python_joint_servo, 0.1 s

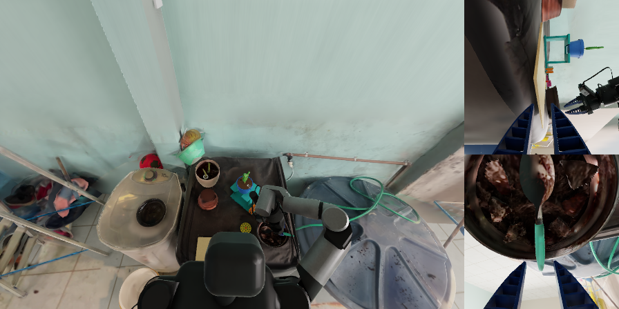R joints -114 -71 99 -117 -105 97 -95, 289 -289 103, -12 -41 -90, 95 -31 2, 35. L joints 70 21 -16 -115 -24 -58 -12, 102 131 3, 90 -44 -1, -1 -3 100, 21. Camera -51 -15 1063, 67 0 -75, 2 -100 1
right.servo_j([-1.994, -1.239, 1.727, -2.039, -1.830, 1.696, -1.666])
right.gripper.move(0.035)
left.servo_j([1.229, 0.364, -0.284, -2.002, -0.414, -1.005, -0.214])
left.gripper.move(0.021)

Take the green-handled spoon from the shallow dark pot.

right.servo_j([-1.970, -1.266, 1.733, -2.057, -1.805, 1.661, -1.686])
right.gripper.move(0.034)
left.gripper.move(0.020)
